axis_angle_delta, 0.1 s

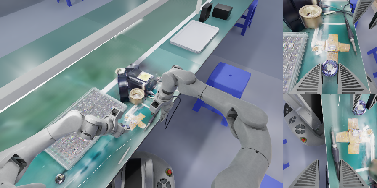R 557 -133 66, 7 12 -99, 66 73 14, 54. L 498 49 47, 48 -34 -81, -57 -82 0, 42. Camera -57 -30 951, 66 -1 -75, -2 -100 0

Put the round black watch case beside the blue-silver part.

right position: 1.2 1.2 0.0; rotation: -0.48 0.12 0.87 6.3; gripper: 5.5
left position: 1.2 -0.5 -0.2; rotation: -0.39 -0.92 0.04 0.2; gripper: 3.1
